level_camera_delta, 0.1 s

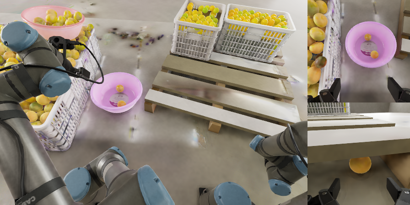R 711 872 390, 47 35 81, 87 -1 -50, 87. L -324 477 515, 3 87 49, 100 0 -6, 88. Camera 911, 2 78 63, 100 -2 0

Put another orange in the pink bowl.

R503500506502499500501
